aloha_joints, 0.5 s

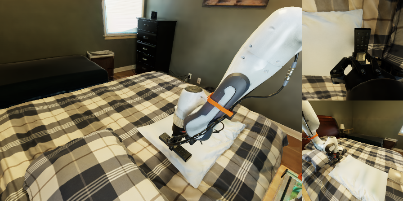R joints 13 24 -1 -138 1 166 6, 496 101 169, 6 1 -100, -7 100 1, 49. Camera 192 553 758, 64 -56 -53, -63 -78 7
[0.232, 0.410, -0.026, -2.416, 0.017, 2.904, 0.111, 0.56]

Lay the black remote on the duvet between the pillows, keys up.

[0.382, 0.664, -0.025, -2.206, 0.022, 2.884, 0.306, 0.11]
